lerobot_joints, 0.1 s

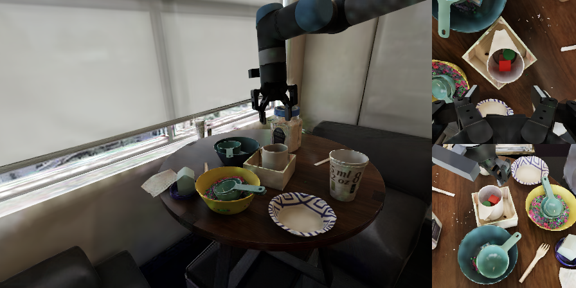R joints -188 -62 74 -92 -86 22, 654 63 199, -16 9 -98, -50 -87 0, 70. Camera 307 622 393, 69 -62 -38, -69 -72 -7
{"j1.pos": -187.8, "j2.pos": -61.7, "j3.pos": 73.8, "j4.pos": -91.9, "j5.pos": -86.1, "j6.pos": 22.0, "grip.pos": 83}

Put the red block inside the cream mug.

{"done": true}
